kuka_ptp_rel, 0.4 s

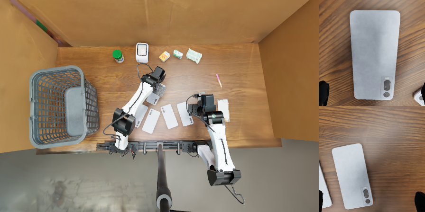R joints 5 70 59 -62 -1 -1, 259 -228 173, 32 3 -95, 9 -100 0, 94. L joints -28 123 104 -64 0 -2, 392 32 101, 11 -6 -99, -48 -88 0, 94. Camera 141 1 1019, 15 0 -99, 0 -100 0

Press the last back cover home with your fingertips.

R: GRIP(95.2)
L: PTP_REL {A1 -0.06, A2 -0.07, A3 0.19, A4 -0.27, A5 -0.22, A6 -0.04}
L: GRIP(95.2)
